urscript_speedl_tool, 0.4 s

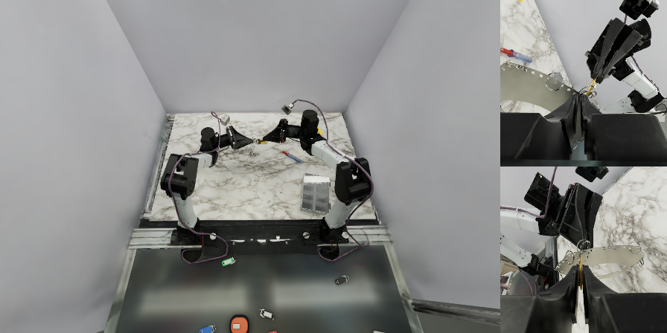R 74 703 557, -98 7 19, 19 64 75, 3. L 1 734 561, 94 -6 34, 4 -96 -29, 3. Camera 952, 0 87 50, 100 0 0

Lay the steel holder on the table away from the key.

speedl(in_tool([-0.006, -0.003, -0.001, -0.01, -0.01, -0.35]), a=5) # right
rq_move(255) # right
speedl(in_tool([-0.002, 0.002, 0.002, 0.00, -0.01, 0.01]), a=5) # left
rq_move(255) # left
